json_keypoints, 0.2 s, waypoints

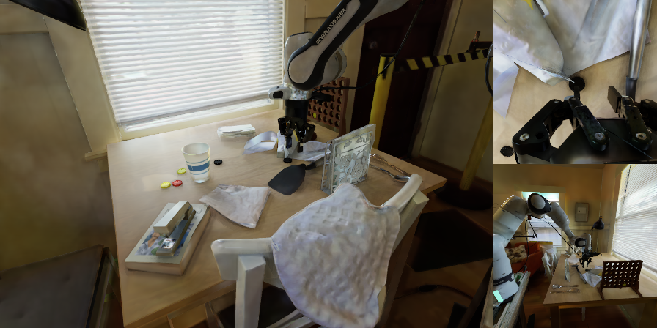R 640 55 60, 1 2 -100, -100 8 -1, 46. Camera 167 734 441, 64 -61 -47, -71 -70 -6
{"arm": {"points": [638.8, 52.5, 180.4, 672.4, 51.9, 60.6, 606.8, 57.5, 60.3]}}

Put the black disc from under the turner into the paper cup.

{"arm": {"points": [656.9, 58.0, 178.9, 688.9, 54.0, 58.7, 623.3, 61.7, 59.2]}}
